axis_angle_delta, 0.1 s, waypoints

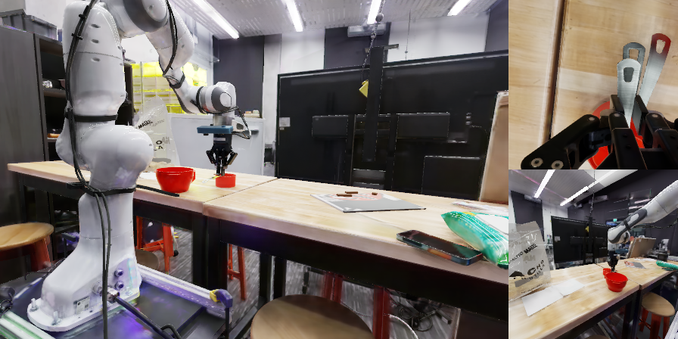R 487 -2 66, -10 -1 -99, -8 100 0, 16. Camera -393 -570 227, 89 43 -14, 43 -90 3

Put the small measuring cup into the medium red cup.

rotation: -0.54 0.71 0.45 0.8; gripper: 5.5
